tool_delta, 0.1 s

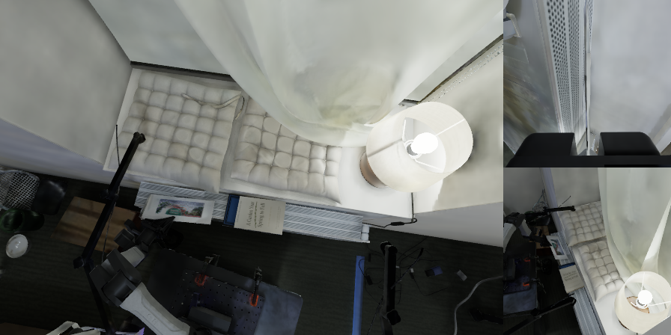R -341 1175 59, 43 42 80, 2 -89 46, 1. Camera 1046, 0 97 24, 100 0 0

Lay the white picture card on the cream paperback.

R502504498499500500499
